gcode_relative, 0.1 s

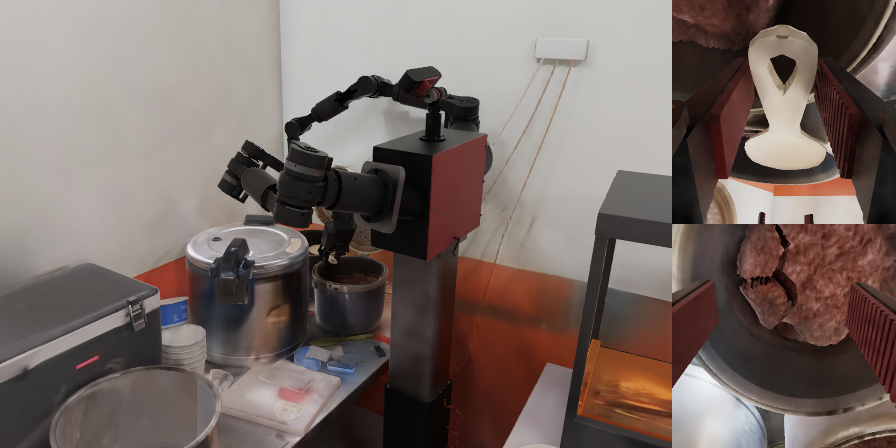R 597 -275 269, -5 -4 -100, -72 -70 7, 65. L 344 -117 233, 47 -38 -80, 54 84 -9, 33. Camera -763 1386 1045, 55 -76 -34, -81 -59 0

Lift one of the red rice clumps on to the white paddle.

T1 G91 G1 X-2.6 Y2.9 Z-3.7 A0.8 B-0.1 C-3.6 S66.1
T2 G91 G1 X0.0 Y0.0 Z0.0 A0.0 B0.0 C0.0 S0.0
